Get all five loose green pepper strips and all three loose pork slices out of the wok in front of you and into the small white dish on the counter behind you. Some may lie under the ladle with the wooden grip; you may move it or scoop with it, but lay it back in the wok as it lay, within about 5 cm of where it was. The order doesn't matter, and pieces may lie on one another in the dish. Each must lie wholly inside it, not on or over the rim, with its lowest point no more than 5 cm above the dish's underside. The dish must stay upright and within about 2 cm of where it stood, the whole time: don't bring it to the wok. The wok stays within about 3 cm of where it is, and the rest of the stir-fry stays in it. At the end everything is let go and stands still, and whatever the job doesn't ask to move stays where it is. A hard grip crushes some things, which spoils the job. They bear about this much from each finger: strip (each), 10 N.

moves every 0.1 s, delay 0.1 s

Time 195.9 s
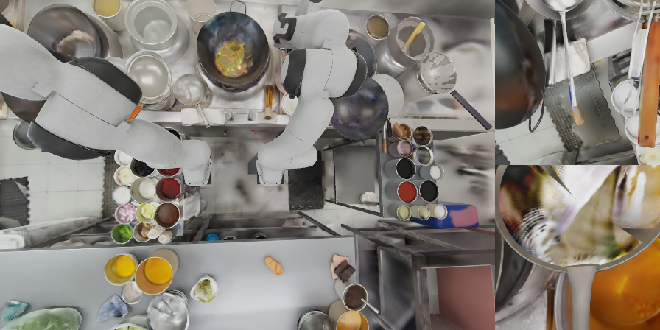C584 R574704431500600505600500499011e559597324 L315656353471594482588519457025e426586292

L554509657493541508500e513521571
L542509616495530507500e510517554
L585529661494544506500e518529571
L564524616495532505500e514524553
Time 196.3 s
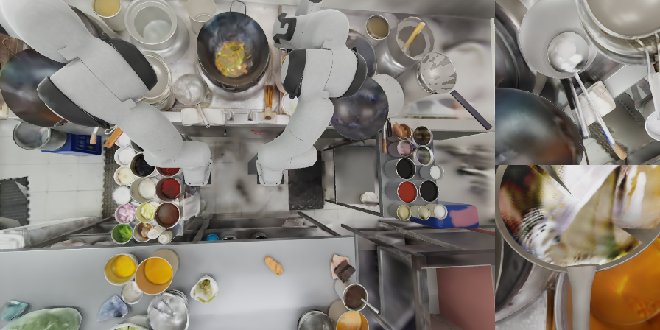C584 R574704431500600505600500499011e559597324 L329659389461591489568520430025e428590306

L612547650495544503500e523537567
L582535607496532502500e517529550
L634559631496544499500e527543560
L597543592498532500500e520533544
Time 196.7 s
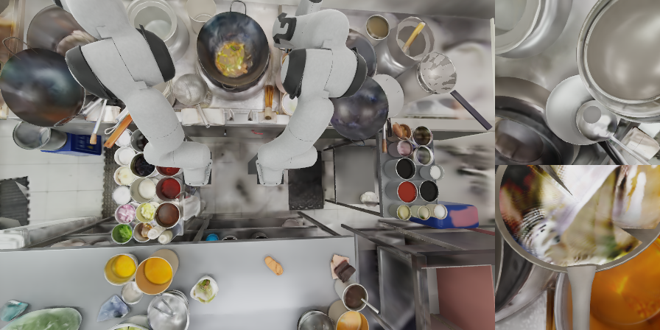C584 R574704431500600505600500499011e559597324 L360672427458591500535516408025e434598323

L648566605498542496500e530546551
L607547573499530497500e522535536
L654567577499539493500e531548542
L609546553500528496500e522536530
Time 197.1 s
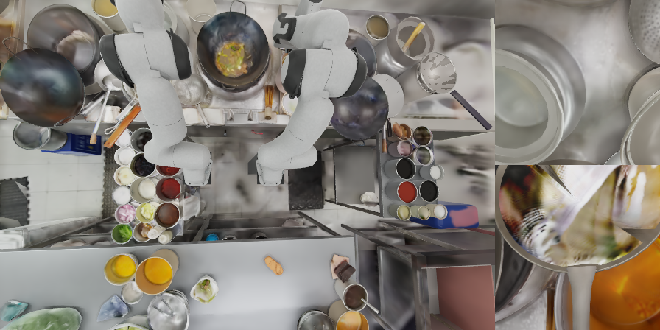C584 R574704431500600505600500499011e559597324 L404694456467594512495511401025e443610337

L650563551500535491500e530547533
L605542535501524494500e522536523
L638554530501529490500e528545524
L596535522501521493500e520533517
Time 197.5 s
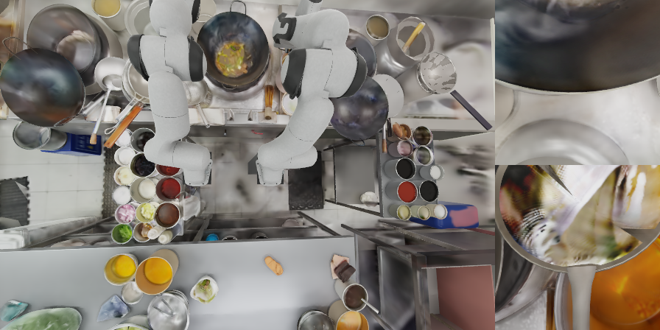C584 R574704431500600505600500499011e559597324 L444713466480596518467511406025e450622345

L619543516501524490500e525540517
L625544508501524488500e527543515
L622541503502523488500e526541513
L596530502502517490500e522534509
